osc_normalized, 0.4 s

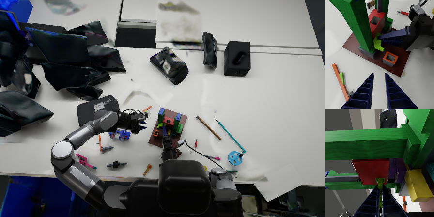R 426 35 96, 99 14 0, 0 2 -100, 8. L 411 142 144, 12 -67 -73, -98 -19 1, 24. Camera 55 48 1298, 38 0 -93, 4 -100 2

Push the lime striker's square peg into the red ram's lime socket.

[0.015, -0.008, 0.001, 0.000, 0.000, 0.000, 0.64, 0.000, 0.000, 0.000, 0.000, 0.000, 0.000, 0.53]
